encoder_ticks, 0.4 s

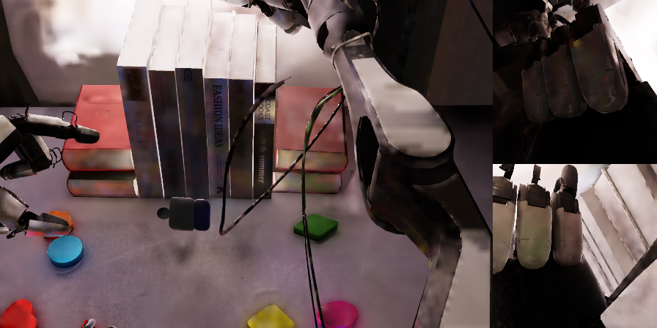R joints 1 -104 140 -113 34 -7, 745 -109 273, 37 -4 -93, -56 -81 -19, 98, tips 32 135 72, 36 9 81, 25 77 8, 41 75 -4, 54 73 -18. L joints 55 -61 77 2 -75 6, 450 130 197, -23 -97 -5, 87 -23 45, 96, tips 30 -133 79, 29 -9 84, 24 -73 13, 39 -71 1, 53 -71 -12. Camera -119 -83 796, 71 0 -71, 0 -100 0
2059,869,3639,757,2438,1971,98,32,135,72,36,9,81,25,77,8,41,75,-4,54,73,-18,2670,1351,2929,2074,1192,2120,96,30,-133,79,29,-9,84,24,-73,13,39,-71,1,53,-71,-12

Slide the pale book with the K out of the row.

2026,859,3655,814,2437,1921,98,32,135,72,36,9,81,25,77,8,41,75,-4,54,73,-18,2670,1351,2929,2074,1192,2120,96,30,-133,79,29,-9,84,24,-73,13,39,-71,1,53,-71,-12
